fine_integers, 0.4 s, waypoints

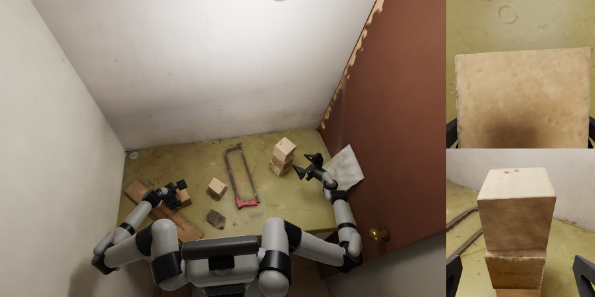R 464 -418 208, 80 56 -22, 57 -82 -1, 89. L 403 206 56, 16 -39 -91, -93 -36 0, 78. Camera -138 -10 1304, 55 -3 -84, -10 -99 -3
46384,-41838,20806,-20937,-6423,-16729,8866,40337,20640,5574,23567,-16110,5208,7768

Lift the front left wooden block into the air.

46010,-40691,21453,-20895,-6440,-16692,9000,40378,20596,6891,23536,-16118,5186,6158
